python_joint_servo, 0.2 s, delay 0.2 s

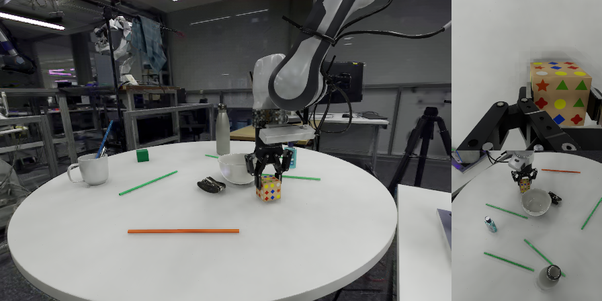R joints 2 14 3 -143 1 155 42, 467 42 44, -2 0 -100, 61 79 -1, 55. Camera 199 598 299, 58 -77 -24, -80 -60 -2
arm.servo_j([0.039, 0.239, 0.052, -2.488, 0.013, 2.710, 0.732])
arm.gripper.move(0.055)

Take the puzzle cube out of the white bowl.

arm.servo_j([0.043, 0.248, 0.051, -2.492, 0.001, 2.747, 0.749])
arm.gripper.move(0.014)
